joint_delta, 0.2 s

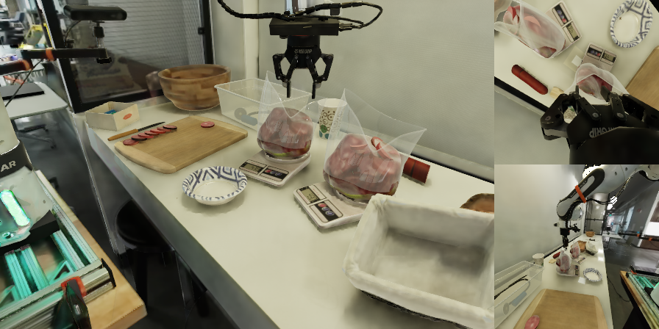R joints 0 26 -18 -103 7 128 -52, 621 -186 197, -2 -3 -100, -51 86 -1, 58. Camera 1 -667 416, 59 66 -47, 73 -68 -3

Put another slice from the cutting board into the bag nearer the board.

R494485506485517506477499
